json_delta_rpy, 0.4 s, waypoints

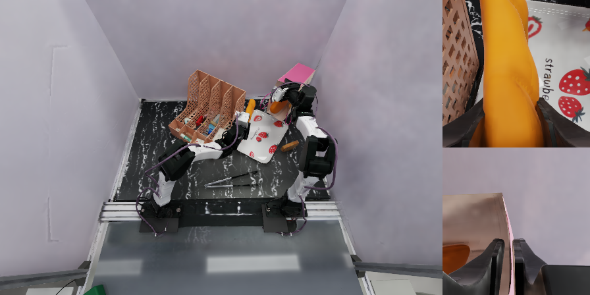R 559 -310 324, 90 44 1, 8 -19 98, 5. L 405 -113 160, 89 -42 -17, -41 -91 5, 30. Camera -196 10 951, 51 0 -86, 0 -100 -1

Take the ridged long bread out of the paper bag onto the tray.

{"right": {"position": {"x": 0.0, "y": 0.0, "z": 0.1}, "grip": 0.00}, "left": {"position": {"x": -5.2, "y": 4.0, "z": -96.0}, "rotation": {"roll": 4.4, "pitch": 3.4, "yaw": -0.4}, "grip": 0.21}}
